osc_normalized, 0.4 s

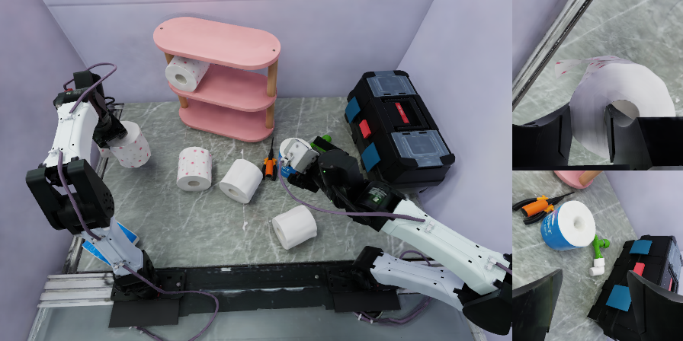R 266 -166 240, 88 25 -41, 48 -54 69, 76. L 397 429 177, 37 34 -86, 67 -74 -1, 32. Camera -155 12 860, 53 -3 -85, -4 -100 1

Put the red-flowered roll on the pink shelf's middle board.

[0.280, 0.598, 0.056, -0.282, -0.144, 0.184, -0.41, 0.000, 0.000, 0.000, 0.000, 0.000, 0.000, 1.00]
